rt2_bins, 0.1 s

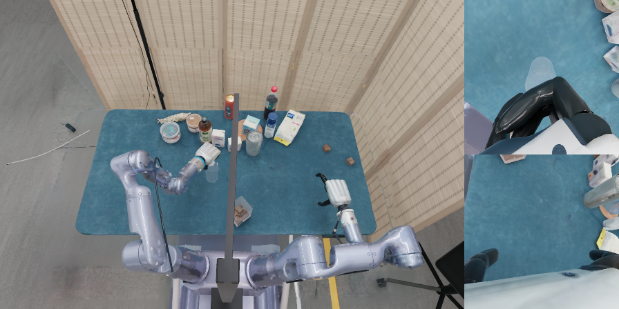R 327 -359 215, 31 53 -79, 90 11 43, 102, tips -16 72 136, -21 161 137, -27 79 86, -39 82 70, -56 79 65. L 458 101 161, -6 -9 -99, 82 -57 0, 53, tips 11 91 120, 28 137 140, 30 80 88, 41 82 68, 57 79 64. Camera -136 0 1289, 50 0 -87, 4 -100 2

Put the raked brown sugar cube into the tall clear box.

0 128 128 128 128 128 128 0 128 128 128 128 128 128 128 128 128 128 128 128 128 128 128 128 129 134 128 128 128 102 128 128 128 128 128 128 128 128 128 128 128 128 128 128 128
